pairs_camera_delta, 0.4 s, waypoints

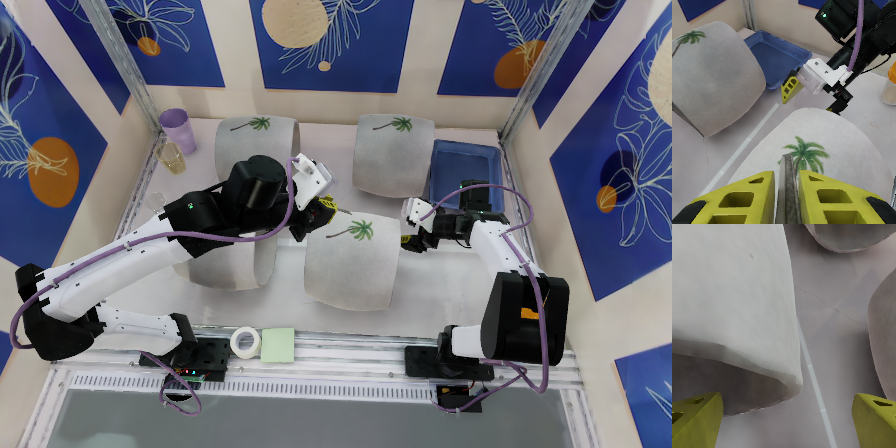R 163 2 915, -74 -3 67, 27 -93 25, 64. L -11 -37 699, 75 -14 65, 51 75 -43, 10. Camera 930, 1 -51 -86

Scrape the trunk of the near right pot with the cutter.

R: position x=+0 y=-1 z=+0 rotation rx=+0.0 ry=-0.2 rz=+0.1 grip=+1 | L: position x=+2 y=+2 z=+0 rotation rx=-0.4 ry=+0.8 rz=+0.6 grip=-10
